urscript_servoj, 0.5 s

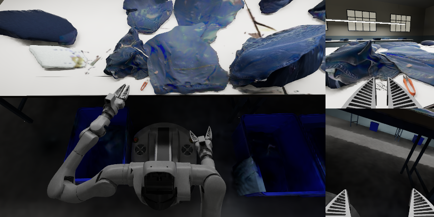R joints -156 6 5 -167 -19 -25 18, 353 -257 -163, 91 1 -41, 13 -95 27, 119. L joints 122 62 -40 -143 -77 23 13, 563 233 56, 93 -34 -11, -34 -94 -1, 22. Camera -154 -37 990, 51 3 -86, 1 -100 -3
servoj([-2.7231, 0.1133, 0.0956, -2.9126, -0.3378, -0.4330, 0.3117]) # right
rq_move(2) # right
servoj([2.1226, 1.0778, -0.6986, -2.4922, -1.3367, 0.4018, 0.2312]) # left
rq_move(208) # left

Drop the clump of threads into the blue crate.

servoj([2.1537, 1.0418, -0.7508, -2.4918, -1.3288, 0.4130, 0.1795]) # left
rq_move(213) # left
